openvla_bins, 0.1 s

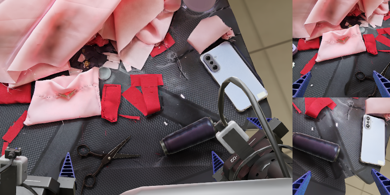R 178 82 806, -27 -34 90, 71 -70 -5, 99. L -209 114 777, 7 -64 77, 100 8 -2, 103. Camera 932, 0 -24 -97

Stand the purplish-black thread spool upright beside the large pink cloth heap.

124 129 130 123 134 115 244 128 128 128 128 128 128 255
